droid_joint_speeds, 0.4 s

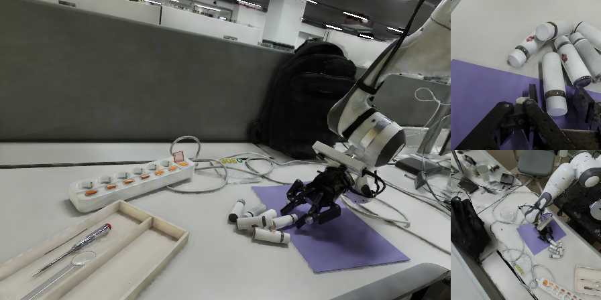R joints -41 50 7 -107 38 109 22, 445 -118 20, -7 84 -54, 100 8 -1, 47. Camera 75 327 366, 80 -49 -36, -45 -87 18

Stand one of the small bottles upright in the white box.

[0.01, 0.00, -0.01, 0.01, 0.01, 0.00, 0.00, 0.52]
